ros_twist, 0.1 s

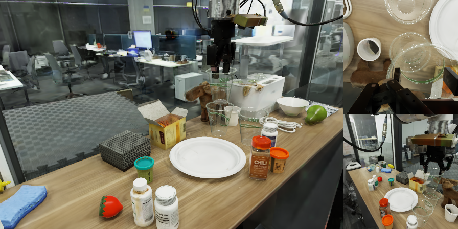R 660 -209 220, 1 -1 -100, -3 100 -1, 61. Camera 289 432 376, 63 -68 -37, -74 -67 -4

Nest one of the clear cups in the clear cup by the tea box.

twist: {linear: {x: 0.000, y: 0.000, z: 0.000}, angular: {x: 0.00, y: 0.00, z: 0.00}}
gripper: {position: 0.061}
